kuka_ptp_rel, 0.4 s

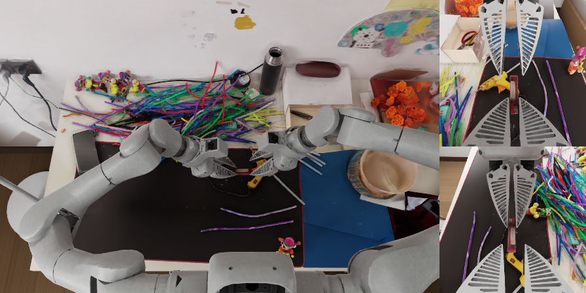R joints 51 -67 -114 -131 52 -39 36, 385 -54 165, -1 50 -87, 100 3 1, 35. L joints 19 58 39 -135 -21 58 -59, 379 18 146, 2 -58 -81, -100 -2 0, 14. Camera -15 40 1256, 39 1 -92, 0 -100 -1

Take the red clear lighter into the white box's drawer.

R: PTP_REL {A1 -2.54, A2 2.42, A3 0.03, A4 1.27, A5 0.27, A6 0.57, A7 -2.68}
R: GRIP(37.2)
L: PTP_REL {A1 0.00, A2 0.08, A3 -0.04, A4 -0.03, A5 0.00, A6 -0.02, A7 -0.04}
L: GRIP(0.0)
